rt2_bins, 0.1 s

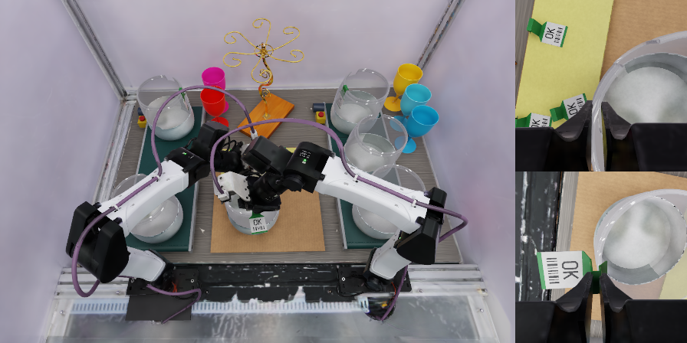R 134 29 229, -8 55 -83, 99 17 2, 9. L 279 43 170, 25 -75 -61, -97 -19 -17, 8. Camera -169 8 955, 49 2 -87, -1 -100 -2

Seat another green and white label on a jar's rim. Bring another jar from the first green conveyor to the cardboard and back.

0 128 128 126 127 129 128 255 128 128 128 128 128 128 255
